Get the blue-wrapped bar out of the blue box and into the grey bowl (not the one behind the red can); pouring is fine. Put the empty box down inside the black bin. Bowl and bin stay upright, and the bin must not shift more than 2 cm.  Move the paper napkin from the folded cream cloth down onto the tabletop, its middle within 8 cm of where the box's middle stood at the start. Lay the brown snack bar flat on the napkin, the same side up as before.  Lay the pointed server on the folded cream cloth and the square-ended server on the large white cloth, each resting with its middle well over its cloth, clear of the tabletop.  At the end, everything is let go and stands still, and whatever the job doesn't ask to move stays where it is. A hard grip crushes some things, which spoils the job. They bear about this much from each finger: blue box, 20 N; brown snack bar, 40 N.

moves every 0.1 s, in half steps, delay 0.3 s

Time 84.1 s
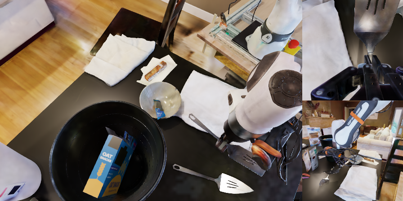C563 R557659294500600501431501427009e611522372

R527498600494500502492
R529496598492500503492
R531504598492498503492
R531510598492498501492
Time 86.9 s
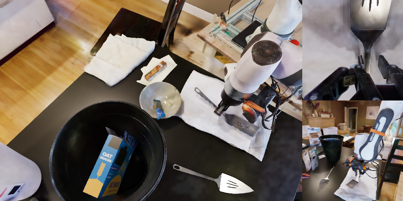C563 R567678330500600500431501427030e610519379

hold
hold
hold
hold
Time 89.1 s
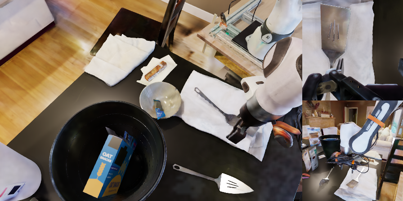C563 R570661302494600500446497416088e616518379

R490512404511486511500
R491510422511488509500
R491512420511488511500
R490514416511488511500
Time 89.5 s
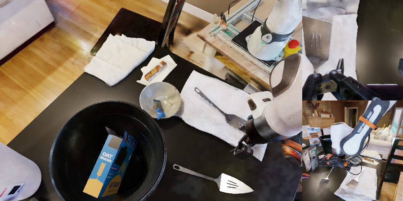C563 R570662291491600502452497412088e615521371

R490512408511486513500
R491512422511488511500
R489512429511490511500
R488512439511492509500
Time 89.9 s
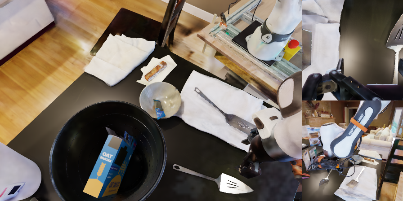C563 R571662279488599503458497409088e615526364

R488510443511492509500
R489508451509492509500
R489508457509492509500
R490508465509492509500
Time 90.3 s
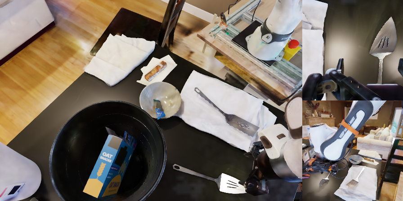C563 R571663271486599504462498408088e615529359

R490508471509494507500
R490506473509494507500
R490506475509494507500
R490506475509494507500
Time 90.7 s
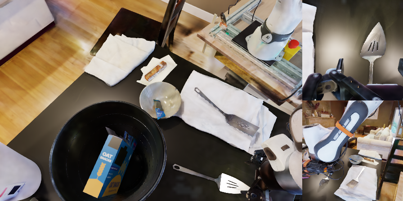C563 R571663265484599504465498406088e615533355

R491506481509494507500
R491506487507496508500
R491506491507496508500
R492504495506496506500
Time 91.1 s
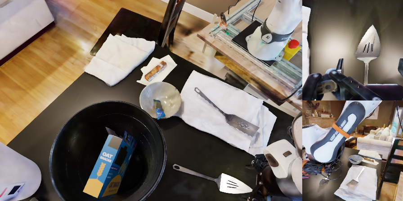C563 R571664262483598504466498406088e615534354

R492504495506498506500
R490504495506498506500
R492504495506498506500
R494504496
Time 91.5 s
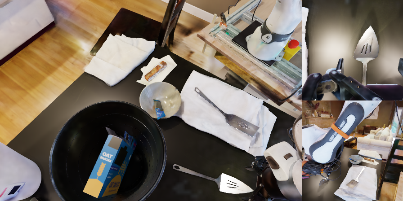C563 R571664262483598505467499406088e616535353

R496502498
hold
hold
hold
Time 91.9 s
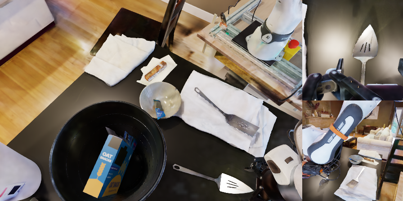C563 R570664261481598507469501405088e616536352

hold
hold
hold
hold
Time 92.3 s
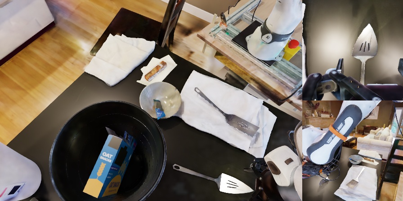C563 R570664261480598507468501405088e616537351

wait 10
R496526504
R492552505
R492552503
R488564497
R486566493
R485558491
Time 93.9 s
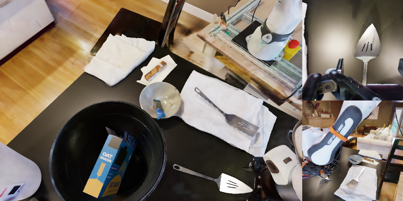C563 R570667263480598509468502405088e616538350

R485554489
R487548487494500498500
R487544485494500498500
R487536485494502498500
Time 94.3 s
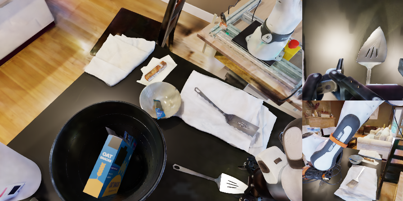C563 R569674264480598509468503405088e615540348

R487534485
R489532485
R489534483
R489530483
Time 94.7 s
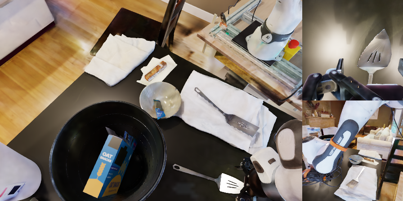C563 R568678264480598509468502405088e614542347

R489530483
R489528481
R489524481
R489522481
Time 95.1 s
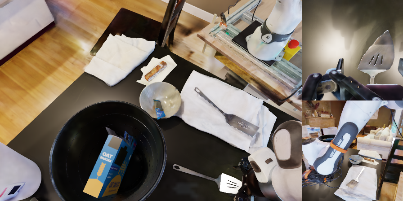C563 R568681265480598509468502405088e614544346

R489518479
R491516479
R491516479494500498460
R491516481494500498460
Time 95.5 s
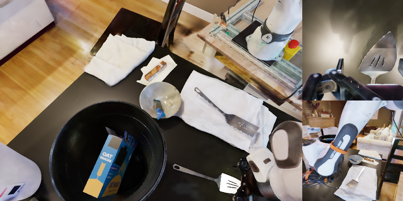C563 R567682265480598509468502405088e614544345

R493516484496500498460
R497512488498500498460
R501508492498500498460
R506504496500500498460
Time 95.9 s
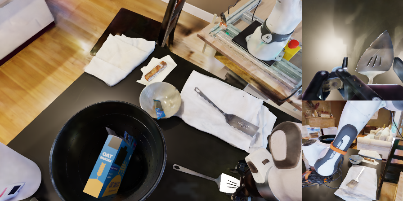C563 R566683263480598507468500405065e613545345

R506504498500500498460
R506504500500500498460
R506504502
R506504502
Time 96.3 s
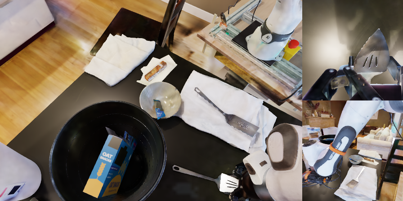C563 R565683262480598507467500405058e613546344

R506504502
R506504502
R506504502
R504504502
R504504502
R504504502
R504504502
R504504502
R504504502
R504504502
R507478508
R509452515
R508410526
R505370538
R494336561
R494360563
R485356577504502500490
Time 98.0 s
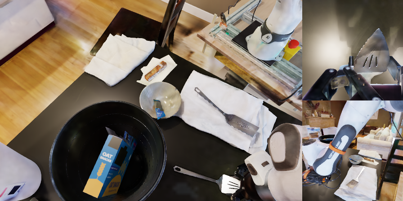C563 R566679261481598506467499406058e613543347

R472388590504510500490
R457410601504516500490
R449426606504518500490
R460444591504516500490
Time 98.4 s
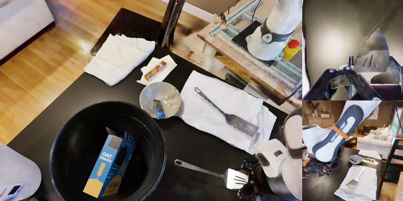C563 R564661266481598506465499406058e614533355

R462450591504518500490
R460454591502520500490
R454454597502524500490
R462458587502522500490
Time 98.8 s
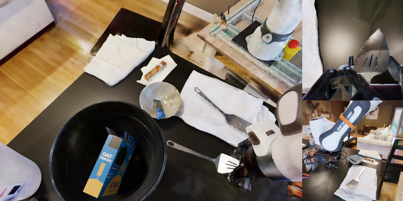C563 R556654276481598508458499409058e613528362

R460456589502524500490
R460456591502526500490
R456454595502528498490
R466458584500522498490
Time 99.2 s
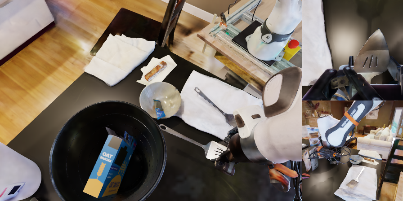C563 R548652285482598510450500414058e612525366

R464456585500524498490
R464458589500524500490
R458456595502528500490
R469460582502522500490
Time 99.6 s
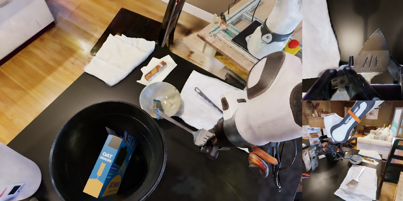C563 R540649294483598512441500419058e610523370

R466462584500524498490
R464464587500524498490
R458466595500526498490
R467468582500522498490
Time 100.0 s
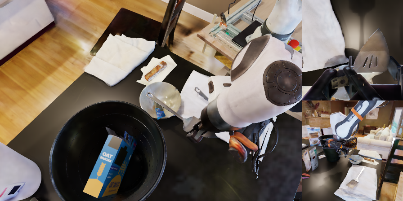C563 R532646304484598514433500426058e609522373

R467472582500522498490
R468476584500524498490
R462480591502526498490
R471480578502522498490
